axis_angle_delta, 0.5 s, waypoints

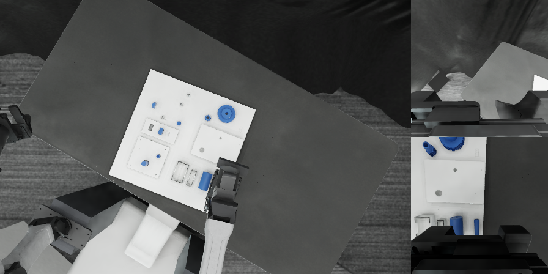R 346 -163 51, 23 2 -97, 16 -99 2, 33. L 274 451 221, 60 44 -67, 57 -82 -3, 74. Camera 442 -57 1194, 4 2 -100, 47 -88 0

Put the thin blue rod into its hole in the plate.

right position: 0.0 0.3 -1.0; rotation: 0.60 -0.53 0.60 1.6; gripper: 3.2
left position: 0.0 0.0 0.0; rotation: -0.90 0.43 0.02 0.1
